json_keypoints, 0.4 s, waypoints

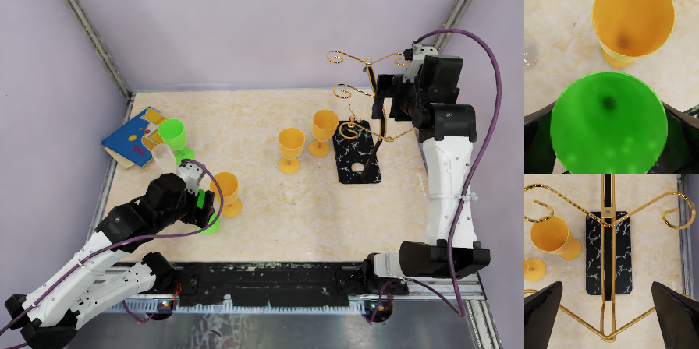R 364 -322 356, 83 0 -55, 0 -100 0, 86. L 174 183 187, 67 -35 -65, -45 -89 1, 82. Camera -162 -15 954, 48 3 -87, 1 -100 -3
{"right": {"points": [264.3, -322.0, 422.3, 364.1, -269.0, 355.9, 364.2, -374.7, 355.8]}, "left": {"points": [93.5, 224.3, 265.8, 151.4, 137.4, 187.9, 197.1, 228.0, 186.9]}}

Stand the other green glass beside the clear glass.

{"right": {"points": [264.3, -322.1, 422.4, 364.1, -268.5, 355.8, 364.3, -375.3, 355.8]}, "left": {"points": [114.2, 279.9, 256.7, 194.6, 221.0, 176.0, 209.6, 310.5, 176.7]}}
